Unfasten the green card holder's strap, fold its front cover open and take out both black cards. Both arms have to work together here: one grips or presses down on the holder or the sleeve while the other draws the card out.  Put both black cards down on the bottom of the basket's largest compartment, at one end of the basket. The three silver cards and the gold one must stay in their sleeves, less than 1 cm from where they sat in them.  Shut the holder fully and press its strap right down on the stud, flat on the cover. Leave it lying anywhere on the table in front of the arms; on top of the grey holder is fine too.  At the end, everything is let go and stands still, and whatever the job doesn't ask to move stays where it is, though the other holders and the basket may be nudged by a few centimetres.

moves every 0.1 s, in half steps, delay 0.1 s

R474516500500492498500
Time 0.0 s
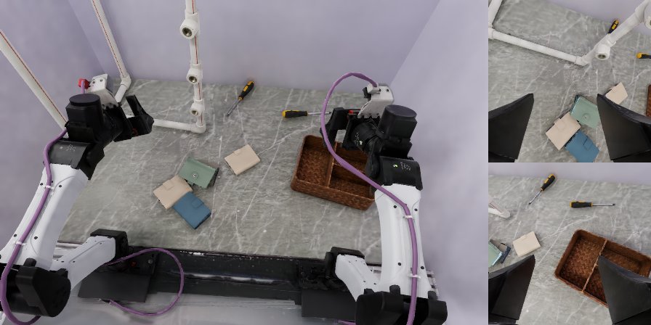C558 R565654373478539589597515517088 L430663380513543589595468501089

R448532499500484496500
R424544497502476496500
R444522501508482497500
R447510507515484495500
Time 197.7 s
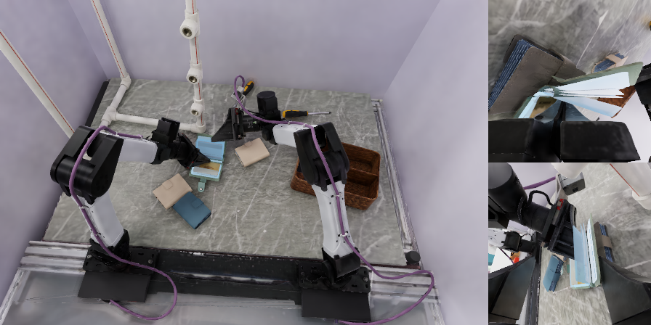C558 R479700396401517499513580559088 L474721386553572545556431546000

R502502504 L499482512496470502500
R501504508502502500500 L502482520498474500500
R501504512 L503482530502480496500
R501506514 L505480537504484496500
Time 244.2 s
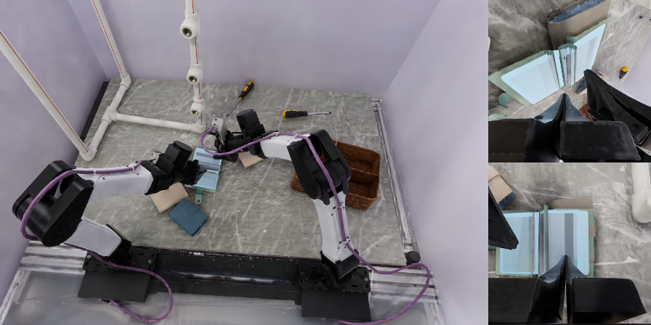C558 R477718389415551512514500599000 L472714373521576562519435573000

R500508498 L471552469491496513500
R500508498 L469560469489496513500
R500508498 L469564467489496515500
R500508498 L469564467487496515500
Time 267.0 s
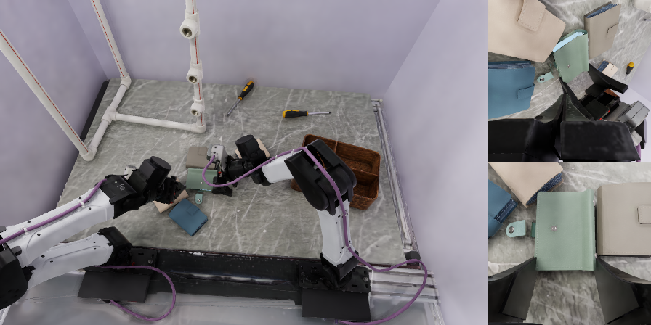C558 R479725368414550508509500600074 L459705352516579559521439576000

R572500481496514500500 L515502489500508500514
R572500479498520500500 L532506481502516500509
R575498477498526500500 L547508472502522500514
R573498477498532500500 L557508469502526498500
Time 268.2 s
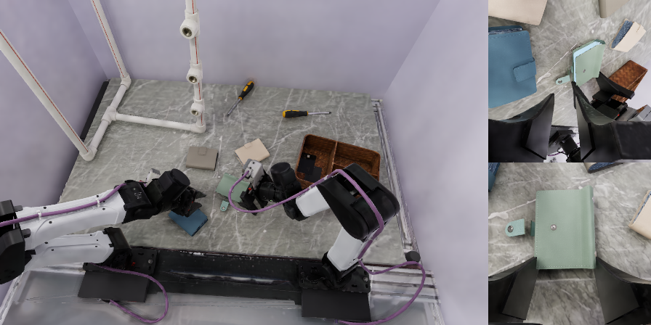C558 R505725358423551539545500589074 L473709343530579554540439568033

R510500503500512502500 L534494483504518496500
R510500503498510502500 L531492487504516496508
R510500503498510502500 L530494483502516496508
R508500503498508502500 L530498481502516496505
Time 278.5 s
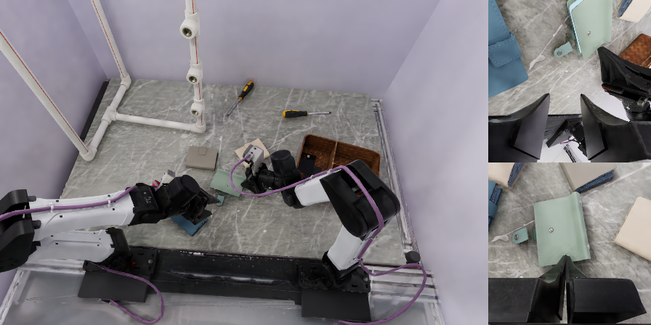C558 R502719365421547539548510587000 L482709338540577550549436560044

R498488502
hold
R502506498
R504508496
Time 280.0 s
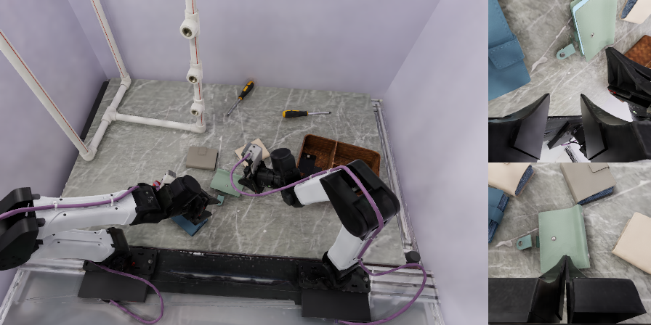C558 R499717366418544536544508590000 L482711338538578549550438561044

R484518502504482496500 L516510520503502494500
R490514501502488498500 L517508516503504494500
R494510501504492498500 L515508511503506494500
R496514502 L513512513501504494500
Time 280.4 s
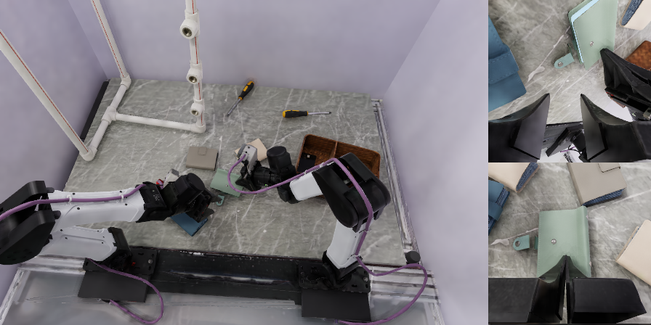C558 R497720366416544531537507592000 L484714341537578550550438561044

R496516502 L511510511501504494500
R498520502 L510506505501504494500
R498526502 L506502501501504494500
R500528500 L504502498498504496500
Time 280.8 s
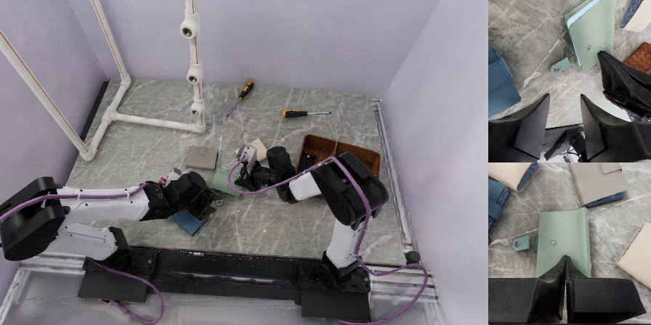C558 R497720366415543530536505593000 L485715343537578551549437560044

R502528498 L502504496
R506528499496500496500 L500506496
R508528497495502493500 L500506496
R508528497495502493500 L498506496
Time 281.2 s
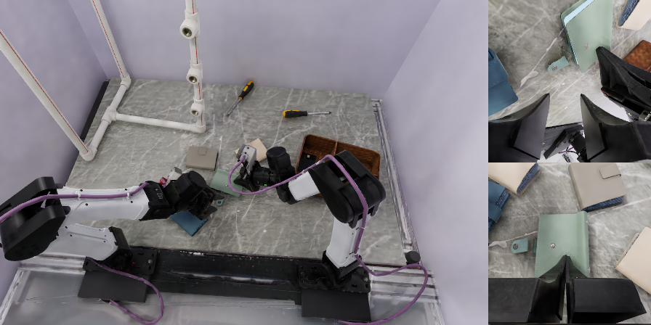C558 R496720367414541530535504594000 L486714343539577551548436560044

R509528495493502493500 L496508496
R509528495493502493500 L494508495
R509528495493502493500 L494506497
R509528493493502493500 L496504500
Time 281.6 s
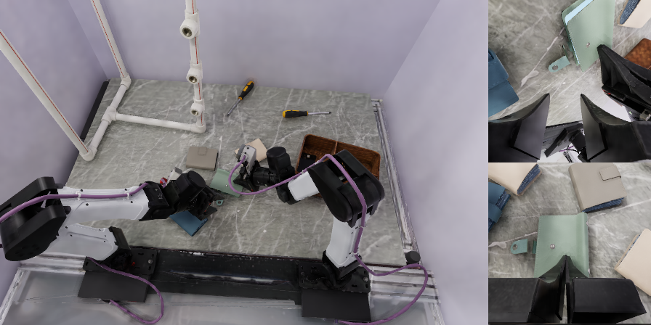C558 R495720367414540530535504594000 L485715343540577550549436560044

R509528493493502491500
R511526493493502491500
R511526495493502491500
R511526493491504491500
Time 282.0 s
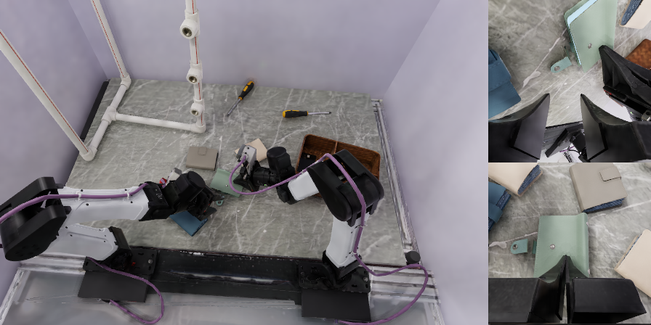C558 R495720367413540530534504594000 L485715343540577549549437560044

R511526493491504491500
R511526493491504491500 L499508510500492500500
R511526495491504491500 L500518518500482500500
R511526495491504491500 L500524526500474500500
R511526495491504491500 L499526532502466498500
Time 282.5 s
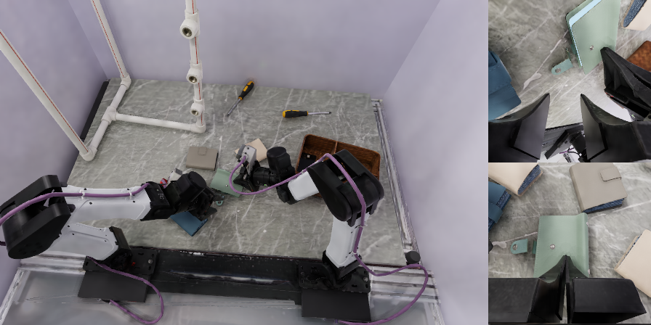C558 R495720367413540530534504594000 L485717343538578549548438561044

R511526493491504491500 L499520528504472498500
R511526495491504491500 L502518522506480497500
R511526495491504491500 L503516514506488497500
R511526493491504491500 L503518510506492497500
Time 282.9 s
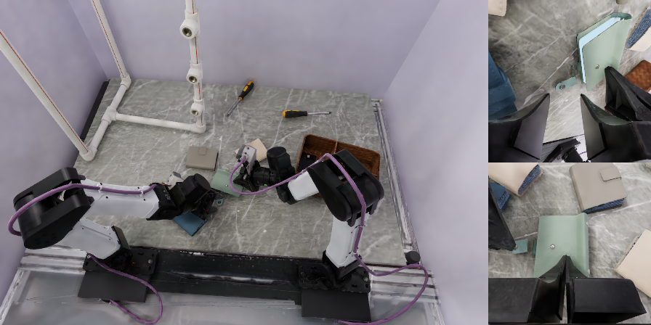C558 R495720367413540530534504594000 L485722347532579553542439567044

R511526495491504491500 L505510511506494497500
R511526495491504491500 L505500511506494497500
R511526495491504491500 L506498517504496498500
R511526495491504491500 L508498523
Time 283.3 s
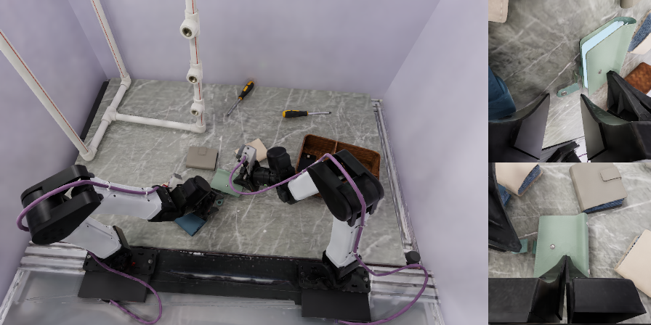C558 R495720367413540530534504594000 L485724348532578554540437567043

R511526493491504491500 L511496529
R511526495491504491500 L511494533
R511526495491504491500 L509484527
R511526495491504491500 L508476517
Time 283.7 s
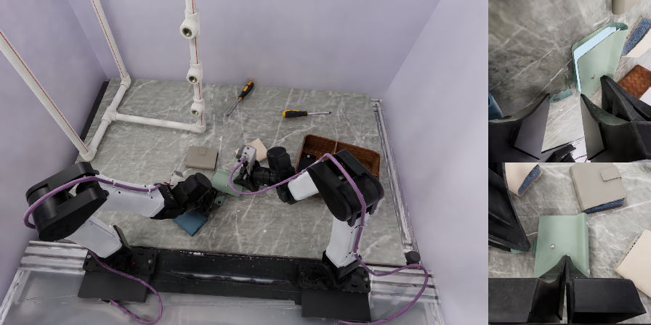C558 R495720367413540530534504594000 L486724351532577555538436566043

R513526493491504491500 L508466517
R513526493491504491500 L512458519
R513526493491504491500 L516452526
R511526493491504491500 L521450532
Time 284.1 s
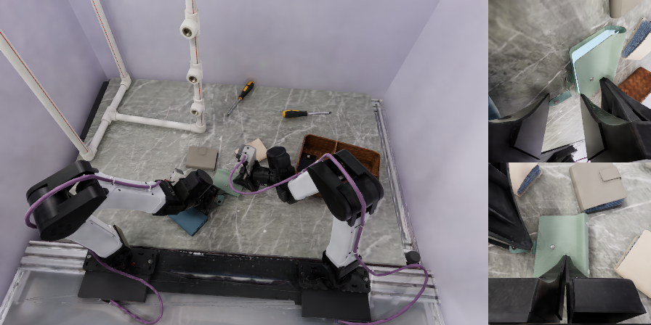C558 R495720367413540530534504594000 L486724352530579554541438567043

R511526493491504491500 L524450539505498494500
R513526493491504491500 L526452541505498492500
R513526493491504493500 L526462541505500494500
R513526491491504493500 L523474536
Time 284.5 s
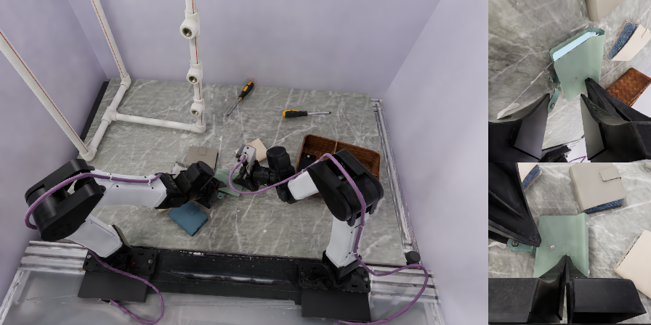C558 R495720368413540530534504594000 L487719356530578555539437567043

R511526491493504493500 L525480537
R511526491493502493500 L524480539
R511526491493504493500 L526478543
R513526491491504493500 L528478547504500496500
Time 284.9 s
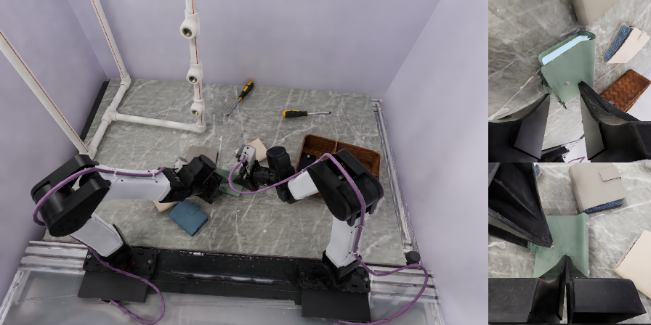C558 R495720368413540530534503594000 L489719359530579553541439568043

R511524491491504493500 L527484551509498495500
R513526491491504493500 L527488553511494493500
R511526491491504493500 L527492553513492491500
R511524491491504493500 L525498553515492491500
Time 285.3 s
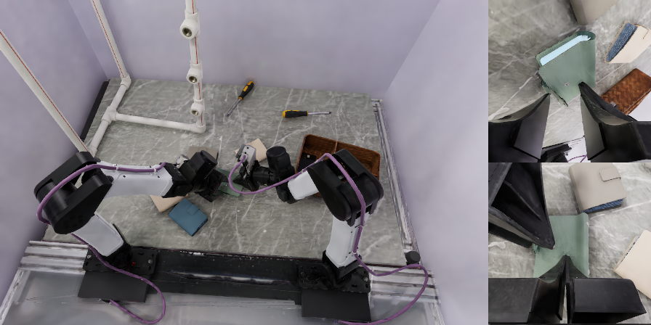C558 R495720368413540530534503594000 L489719360530582549544442569043

R511524491491504493500 L525498553515490491500
R513526491491504493500 L527500553517490490500
R511526491491504493500 L527504555517490490500
R513526491491504493500 L527506555517490490500
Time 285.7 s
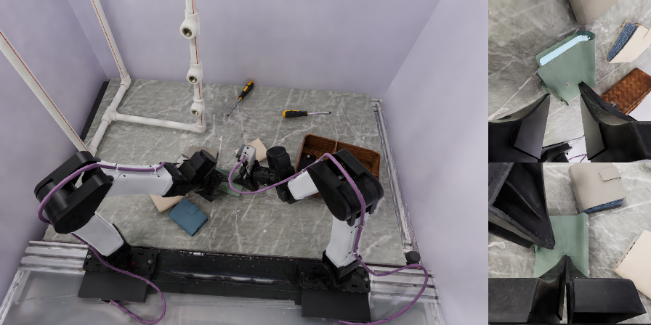C558 R495720368413540530534503594000 L489719360531582548545443569043

R511526491491504493500 L527506555517488490500
R513526491491504493500 L525506553517488490500
R511524491491502493500 L525506553517488490500
R511526491491504493500 L525506551517488492500
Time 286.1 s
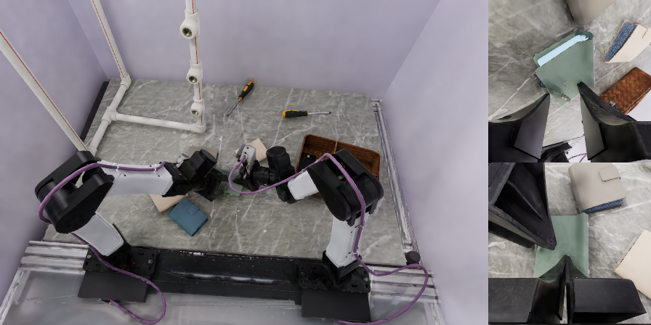C558 R495720368413540530534503594000 L489719360532581549545442568043

R511526489491502493500 L523508548515488491500
R511526489491502493500 L523508548515488491500
R511526491491504493500 L523508548515488491500
R511524489491502493500 L523508548515488491500
R511526489491502493500 L523508548515488491500
R511524491491504493500 L523508548515488491500
R511524489491502493500 L523508548515488491500
R511526489491502493500 L523508548515488491500
R511526491491504493500 L523508548515488491500
R511524489491502493500 L523508548515488491500
R511526489491502493500 L500500500500500500500
R511526491491504493500
R511526489491502493500 L500500500
R511526489491502493500 L498498498
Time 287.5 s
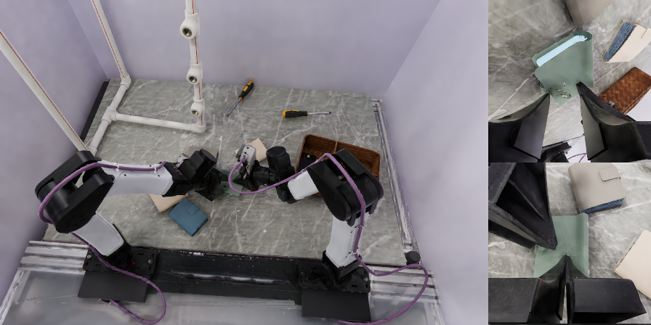C558 R495720368413540530534503594000 L490719360532581549545442568043

R511524491491504493500 L498492496502494500500
R511524489491502493500 L499484494506492499500
R511526489491502493500 L499478494508488497500
R511526491491504493500 L498470498513486495500
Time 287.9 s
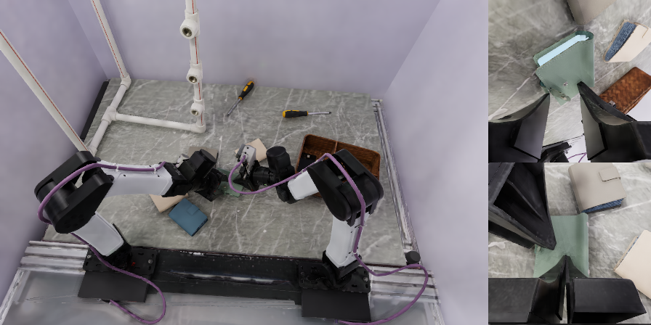C558 R495720368413540530534503594000 L489719360532581548544442568043

R511526489491502493500 L502462504513488495500
R511526489491502493500 L503456506511490495500
R511526491491504493500 L505464507508492497500
R511526489491502493500 L503474506506494499500
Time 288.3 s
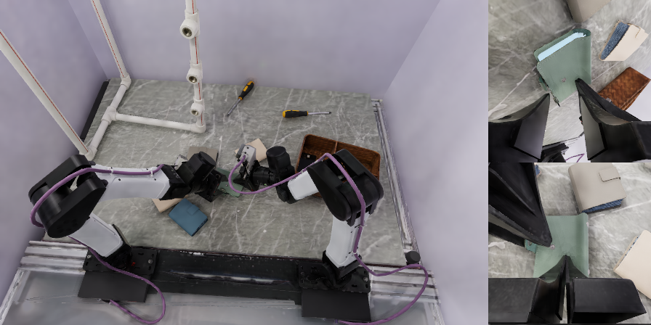C558 R495720368413540530534503594000 L489717359531579552541439568043

R511526489491502493500 L509480513504496498500
R511526491491504493500 L512480519504496498500
R511526489491502493500 L516482526504496498500
R511526489491502493500 L519484530
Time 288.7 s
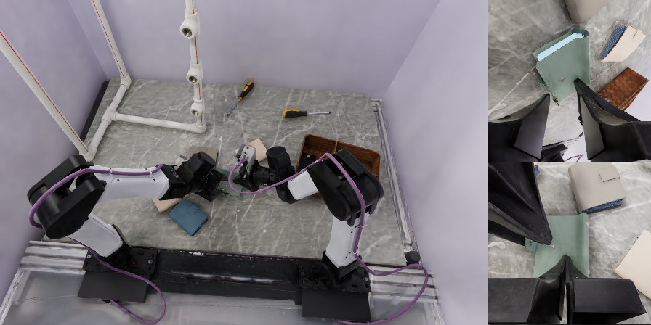C558 R495720368413540530534503594000 L489717360531579553541439568043

R511526491491504493500 L519488534504496498500
R511526489491502493500 L517490536504498496500
R511526489491502493500 L517494536506498497500
R511526489491504493500 L515498532506498497500
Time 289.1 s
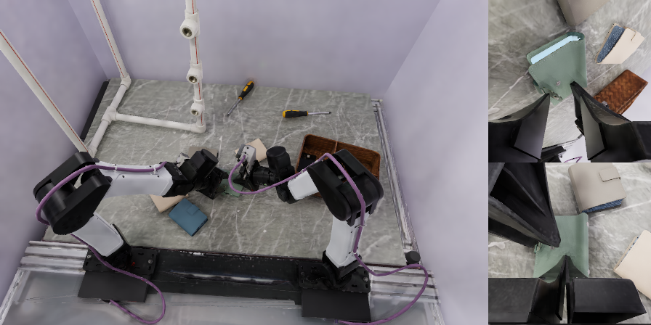C558 R495720368413540530534503594000 L490717362530580552541440569043

R511526489491502493500 L513502527506498499500
R511526489491502493500 L512502521
R511524491491504493500 L510506519
R511524489491502493500 L508512517
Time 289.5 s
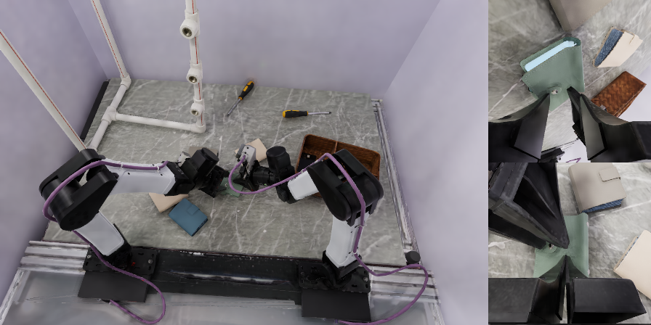C558 R495720368413540530534503594000 L491718364531579553540438568043

R511524489491502493500 L505512513
R511526491491504493500 L501518510
R511526489491502493500 L497524506
R511524489491502493500 L496524504
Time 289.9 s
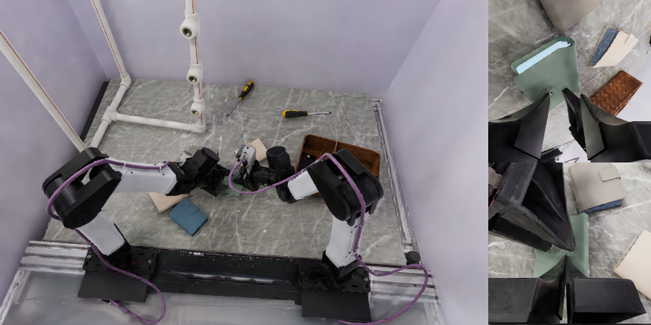C558 R495720368413540530534503594000 L492718365533577555539436567043

R511524491491504493500 L492524501497498506500
R511524489491502493500 L490526499497498508500
R511526489491502493500 L488524499497498508500
R511526491491504493500 L488524497497498508500
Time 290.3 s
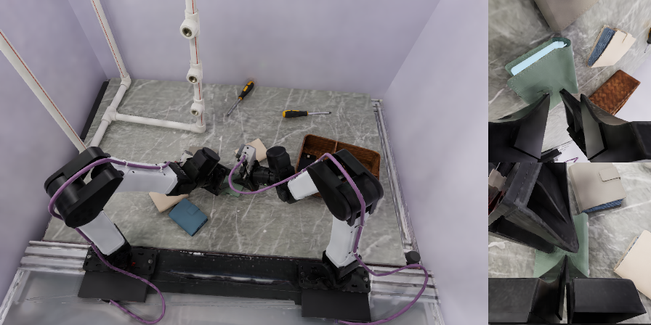C558 R495720368413540530534503594000 L493718366534576555538435566043

R511524489491502493500 L488524497497498508500
R511526489491502493500 L488526497495498508500
R511526489491504493500 L488524497497498508500
R511524489491502493500 L488524497497498508500
R511524489491502493500 L488526497497498508500
R513526491491504493500 L488524497497498508500
R511526489491502493500 L488524497497498508500
R511526489491502493500 L488524497495498508500
R511524489491502493500 L488524497495498508500
R505512492491502493500 L488508499495498508500
R501498494491502493500 L490492499497498508500
R496486498491502493500 L488476499495498508500
R494472501493504493500 L488458501493500509500
R504462504497506492500 L481442506487504515500
R511450507499510492500 L483426514481510514500
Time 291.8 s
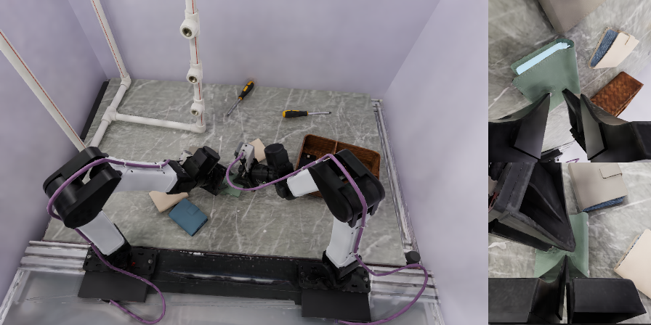C558 R495720368415543528534506594000 L492718366532578554539438567043

R525444508501512490500 L489436511485510511500
R527438513505512492500 L490460497487510507500
R524432518511510495500 L492484479491508507500
R512436521514506501500 L498486480494506503500
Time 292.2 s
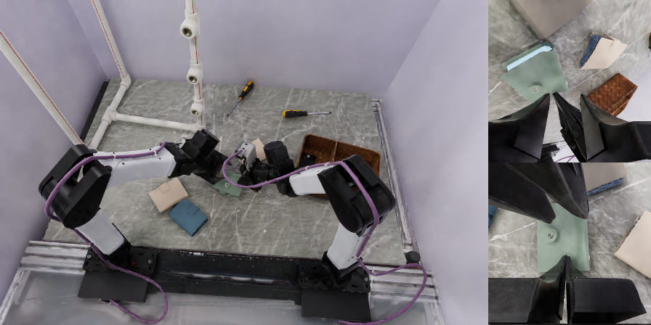C558 R500719366422555530541509591000 L490711369528583548544444570043

R510438525514506503500 L503478492
R507438527516506506500 L506474497
R507434529516506506500 L508472499
R505428531520506506500 L510474503504502496500
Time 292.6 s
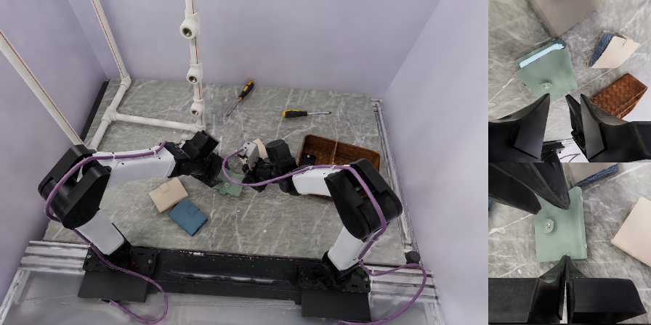C558 R503719366426560531544509589000 L489711367527585544547448572043

R503426530520504506500 L508484503
R503428530520504506500 L504496500
R499432528517504508500
R495436528519502510500 L500504498
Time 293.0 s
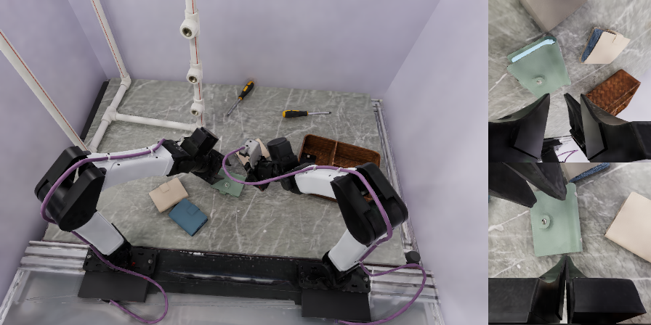C558 R506717366429562533547507588000 L490708368529584546546446570043

R491438527519500512500
R487438529519500514500
R487438529521500514500
R485436529521500514500
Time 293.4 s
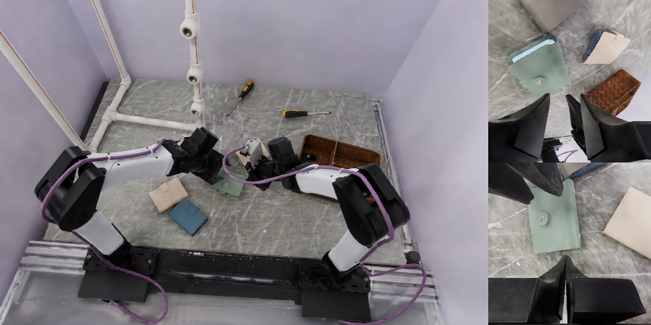C558 R507717366430563533548507588000 L490708368529584546546446570043

R485440527519498514500
R486454525515498511500
R489476515509498509500
R492494501504498504500
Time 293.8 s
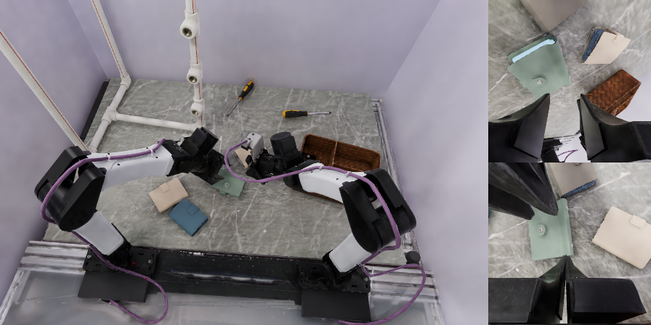C558 R506709370427557539548502588000 L490708368529584546546446570043

R496504496
R499508492
R499510490
R501512490
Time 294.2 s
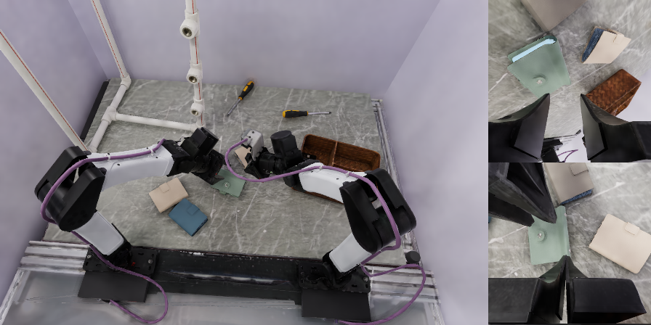C558 R505708371426554540548501588000 L490708368529584546546446570043

R503512490
R503512492
R503512492
R503512492
R503510494
R502508496
R502506498
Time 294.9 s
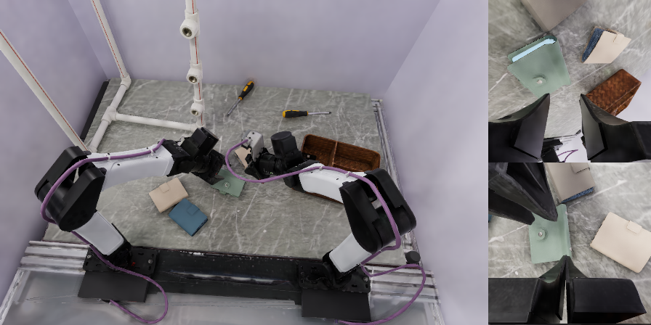C558 R505709370426555539548501588000 L490708368529584546546446570043

R502506498
R502504498
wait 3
R514504523498490496500 L478482494500494500500
R527508549497480490500 L459460488500492500500
R527506555497476490500 L453454485498490500500
R528494569501470488500 L436442480500488500500
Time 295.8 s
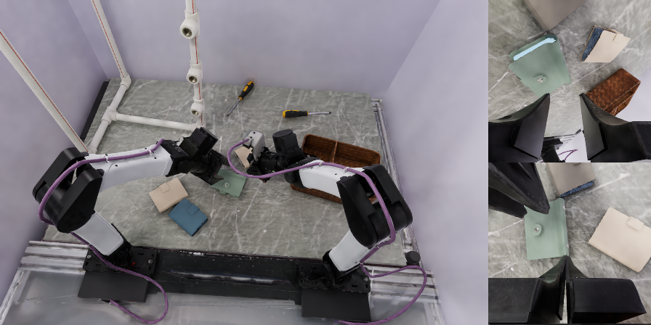C558 R508711373427558535545503589000 L489706367529584546546445570043

R525492559501462488500 L419446482498482502500
R521494548499464490500 L421462484496482504500
R528500547497464488500 L409474483493482505500
R529502537495464487500 L403486483493480505500
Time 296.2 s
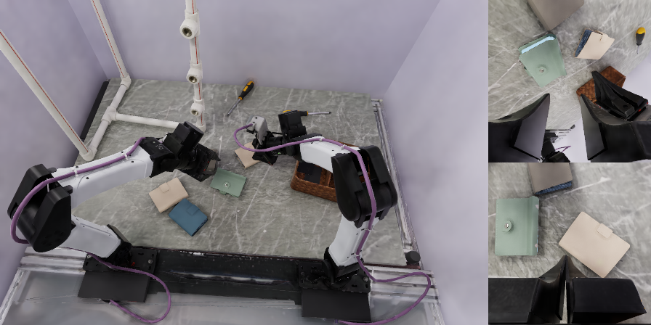C558 R512711386426561527535500594000 L481696366529582550541442571043

R528500539495464487500 L393492482491480505500
R532500543495464489500 L391490480494480503500
R535502537493464489500 L395486480494484503500
R533502535493462489500 L398490476492486501500
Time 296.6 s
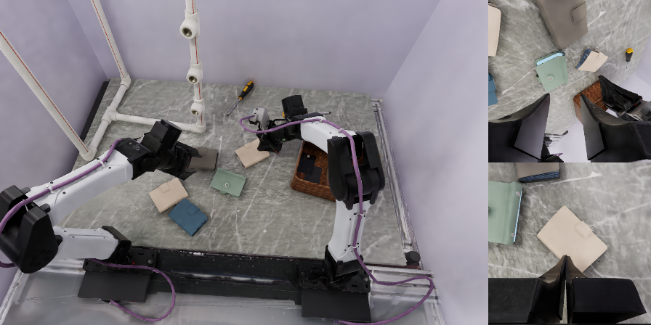C558 R516712395427566517522498598000 L467693366522582553532443575043

R533502531491462489500 L400492472492488501500
R532500527491462489500 L402494471492490501500
R532500523489464489500 L407496467490492501500
R526508504489472493500 L411494467490492501500
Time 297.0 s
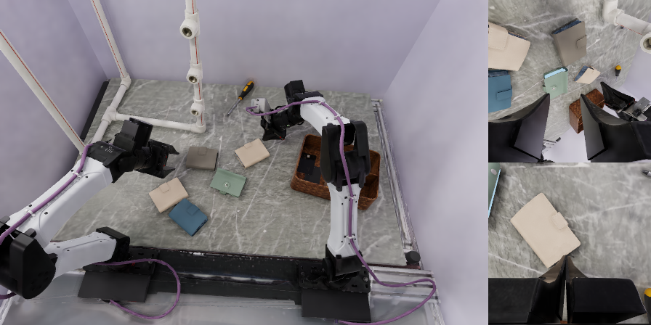C558 R520713406430571507507497600000 L451690366515581556524442578043

R519514486486480495500 L413496468490492499500
R515520473486486497500 L415494466492494499500
R508520479490490499500 L417490468492494497500
R505520490496494502500 L421488468494496497500
